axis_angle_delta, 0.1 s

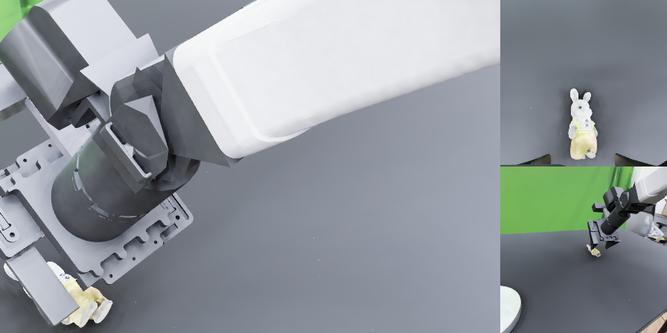R 519 -14 55, 64 -6 -77, -6 -100 2, 74. Camera 188 237 475, 47 -64 -61, -80 -59 0

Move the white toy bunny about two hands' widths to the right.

position: 2.0 -0.1 -2.3; rotation: 0.13 0.16 0.98 2.4; gripper: 7.4
